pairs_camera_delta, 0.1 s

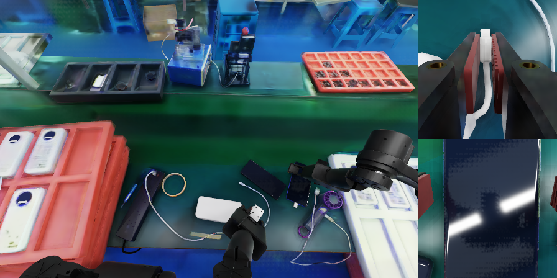R 358 141 690, 15 18 97, 90 38 -21, 84. L 142 243 606, 30 11 95, 76 57 -31, 9. Camera 681, 1 -50 -87

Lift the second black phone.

R: position x=+0 y=+2 z=+3 rotation rx=-0.1 ry=+0.0 rz=-0.2 grip=+1 | L: position x=+1 y=-2 z=-1 rotation rx=+0.0 ry=+0.0 rz=+0.0 grip=-9
